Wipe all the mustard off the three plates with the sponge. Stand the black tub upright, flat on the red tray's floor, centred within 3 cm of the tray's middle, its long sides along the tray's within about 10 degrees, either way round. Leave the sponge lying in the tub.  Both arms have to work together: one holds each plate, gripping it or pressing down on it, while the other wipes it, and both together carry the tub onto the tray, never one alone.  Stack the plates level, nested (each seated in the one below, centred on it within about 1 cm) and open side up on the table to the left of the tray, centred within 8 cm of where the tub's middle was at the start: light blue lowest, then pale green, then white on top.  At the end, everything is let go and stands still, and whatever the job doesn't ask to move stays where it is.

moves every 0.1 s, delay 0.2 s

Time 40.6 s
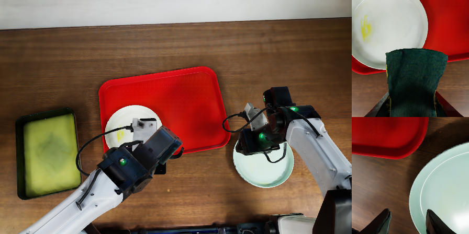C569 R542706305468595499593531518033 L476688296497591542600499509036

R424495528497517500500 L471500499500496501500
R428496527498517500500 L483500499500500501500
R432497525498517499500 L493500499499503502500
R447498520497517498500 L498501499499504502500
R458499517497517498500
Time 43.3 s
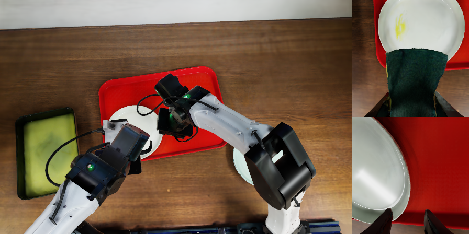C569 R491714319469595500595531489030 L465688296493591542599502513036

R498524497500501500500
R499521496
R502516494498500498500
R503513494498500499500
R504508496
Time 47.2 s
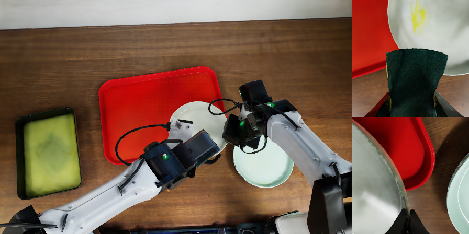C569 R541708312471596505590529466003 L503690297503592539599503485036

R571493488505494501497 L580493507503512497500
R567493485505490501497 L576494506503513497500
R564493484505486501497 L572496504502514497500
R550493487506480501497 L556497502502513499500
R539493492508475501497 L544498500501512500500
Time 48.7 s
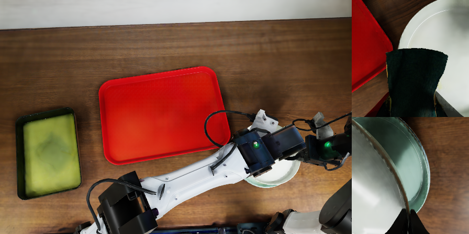C569 R588707299467594502594533488003 L547688301515591538591502458036

R503495505 L510500498
R501497503 L507499499
R500499502 L504499500
L502499501
hold
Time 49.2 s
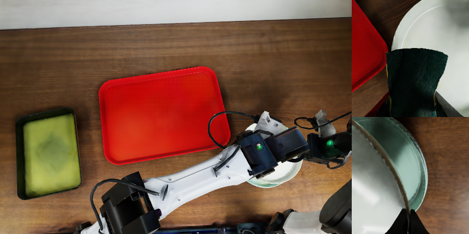C569 R589706300468595502594532489003 L550689301517591538590502456036

hold
hold
L504502503
L509503505
L521505512500500498500
L529506518500500497500
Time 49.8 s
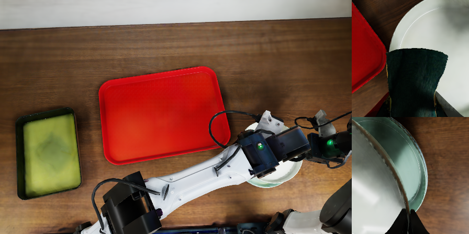C569 R589706300467594503594533489003 L552688302518590539590501456036

L533514522
L531522523
L510532512497499506500
L487539503495499511500
L482533501496499509500
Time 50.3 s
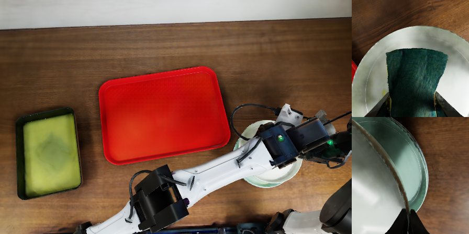C569 R589706300467594503594533489003 L567695308521590539589499454036

L486529503498498505500
L492527505499498502500
L494523506500498501500
L477517497499498504500
L458516487497498508500
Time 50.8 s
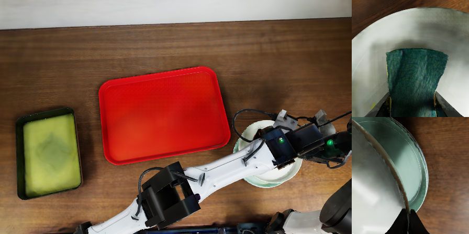C569 R589706300467594503594533489003 L567704308519591538589501454036

L469509479498500506500
R498497502 L492504476501502502500
R498497503 L508503476502501499500
R497497503503500502497 L513501471501500498500
R496497504503500502497 L517501476499497498500
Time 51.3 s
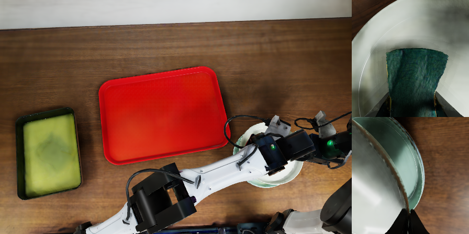C569 R590707299468595500594531489003 L563706304519590539588502453036

R497497503 L520501486499495497500
R499498502 L514504497498494499500
R502499499 L504508504498495502500
R503500498 L501508516498495502500
R503500498 L503506526499495500500
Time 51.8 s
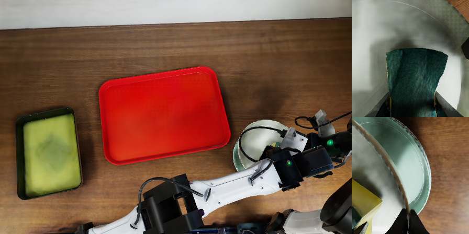C569 R589706300465594503593535490003 L572705297522589539588498453036

R503500498 L497507529499495501500
R502501498 L488510532498496504500
R502501498 L484511528498498506500
R502501498 L484511526499500506500
R502501498 L472514514497500508500
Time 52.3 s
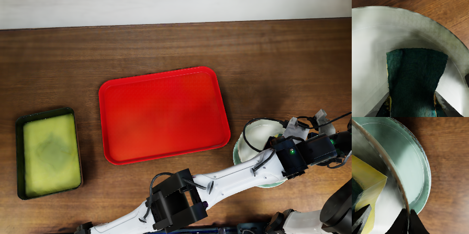C569 R589706300465594504593535490003 L574704305522589539590497456036

L460516504496501512500
L449515495495500512500
L441512492495499512500
R497499502 L463509488498500505500
R497499503 L488505482501501500500
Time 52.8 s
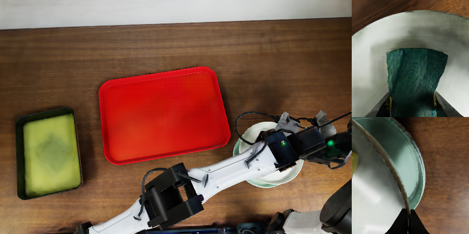C569 R590706299468595501594532490003 L565705306518591537589501454036

R497499503 L501504477
R496499502 L505503472500500500500
R496499502 L515501472499499498500
R496499503 L523500476499498496500
R496499502 L516497485498497498500
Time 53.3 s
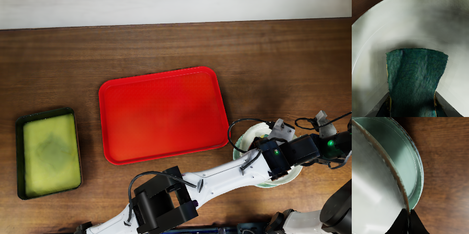C569 R590706299469595501594531490003 L565706302520589541588502453036

L502497493497495501500
R501505495497499498497 L501480502499495498500
R501509493496499498497 L510463507501496492500
R498516489494499499497 L483461507500496498500
R495522484492499500497 L449469505496495507500
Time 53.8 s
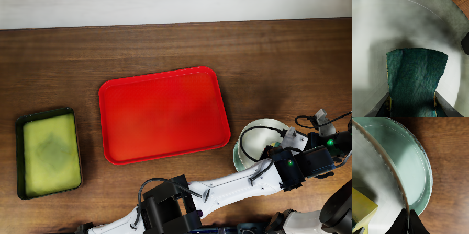C569 R588705301464593505593536490003 L571701297523589540588498453036

R498525488494500499497 L433477504496496510500
R503525494496500497497 L436472511498496504500
R505520497497500496497 L455472513501498499500
R503516494495499497497 L473476511502501497500
R501514491494499498497 L485485505501502498500
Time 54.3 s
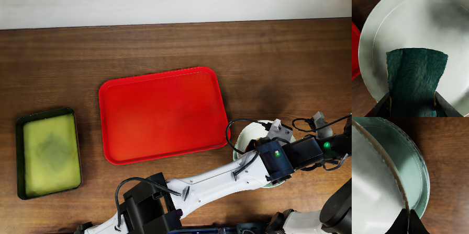C569 R589709301466594507593534490003 L556693298515592537590503457036

R500514490493499499497 L487492501
R500514490493499499497 L489492501
R500514490493499499497 L489491502
R500514490493499499497 L489489502
R500511491494499499497 L489490502
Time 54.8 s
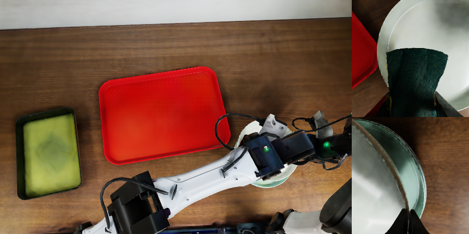C569 R589710302467594509594534490003 L553691300517591537589502454036

R501507494496499499497 L491490502
R501503497 L495493501
R501502498 L497498500
L499502500
L499503500
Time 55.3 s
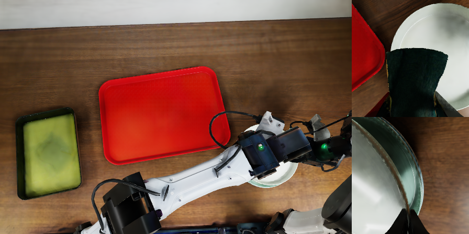C569 R589713299468595503594533489003 L551688300518591538589501455036

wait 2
R499503498
R498507495498500501497
R498510495
R499511496
R501508500501500500497
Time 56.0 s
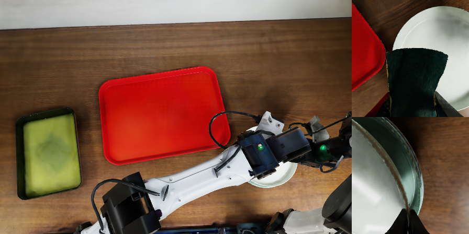C569 R589715298467594502594533489003 L551688300518591538589501455036

R503504503502500499497
R503501503
R502500501
hold
hold
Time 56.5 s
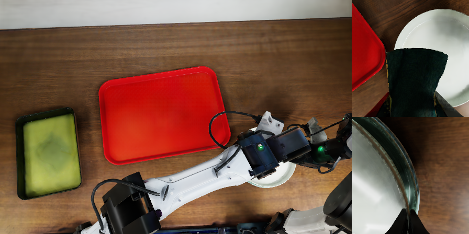C569 R589717299468595503594532489003 L551688300518591538589501455036

R501499500500500500531 L487503499500498502500
R501499500500500500531 L474505498500496503500
R501499500500500500519 L467501500501493501500
R501499500 L470491504503491497500
R502496502 L459488505504488497500
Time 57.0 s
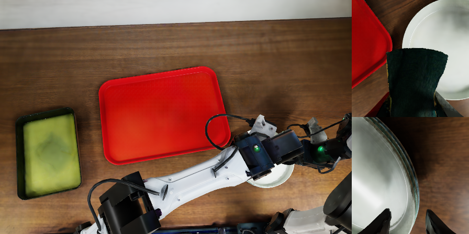C569 R589717299468595503594532489033 L543693299511593535590506457036

R503493503502500499500 L446492503503486499500
R505487507504500498500 L434496504503482499500
R508480511505500496500 L431496507504479497500
R508471514507500496500 L428496508505477495500
R507464515508500495500 L427497508505475495500
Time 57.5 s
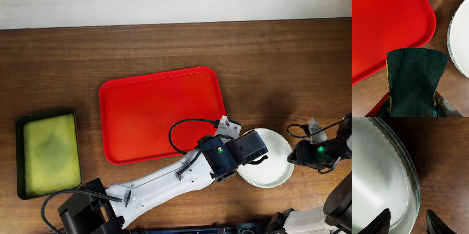C569 R589717299467595502594533489033 L523693298505593537595506470036

R490465508506496497500 L426499507505474496500
R473469502504492500500 L425501506504473496500
R457478500504491501500 L424503505504474497500
R450486500505492502500 L424503505504475498500
R445492499505496504500 L425503505504474498500
